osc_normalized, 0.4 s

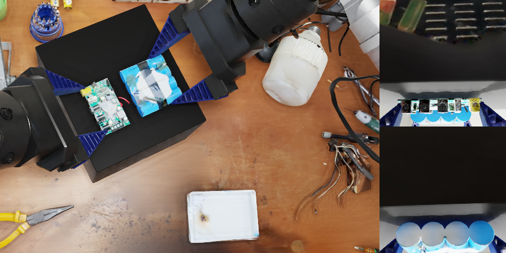R 396 57 163, -26 52 -81, -90 -44 0, 72. L 344 168 163, 30 -61 -74, 90 44 0, 68. Camera 170 193 850, 21 -23 -95, -4 -97 23

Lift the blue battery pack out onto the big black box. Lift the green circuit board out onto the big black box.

[0.003, -0.003, -0.011, 0.003, -0.005, 0.003, -0.86, 0.005, 0.004, -0.009, 0.003, 0.003, -0.008, -0.86]
